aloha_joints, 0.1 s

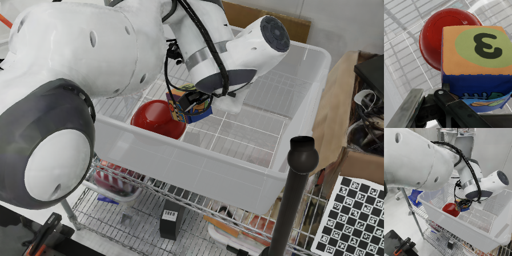R joints 2 46 -16 -83 48 119 80, 725 -23 168, 10 48 -87, 90 -42 -13, 68. Camera 158 -296 907, 53 27 -80, 45 -89 0
[0.031, 0.795, -0.277, -1.446, 0.844, 2.071, 1.396, 0.77]

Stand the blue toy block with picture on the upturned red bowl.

[-0.082, 0.794, -0.107, -1.541, 1.080, 2.078, 1.064, 0.32]
